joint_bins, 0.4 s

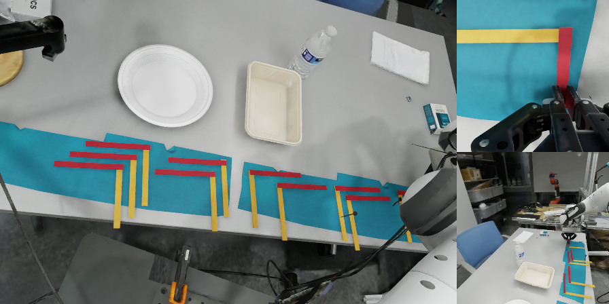R joints -31 75 -12 -56 14 130 27, 598 -469 16, 0 1 -100, 94 33 0, 11. Camera 53 246 865, 45 -17 -88, 27 -91 31

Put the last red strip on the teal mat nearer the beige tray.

128 129 128 129 128 127 128 76
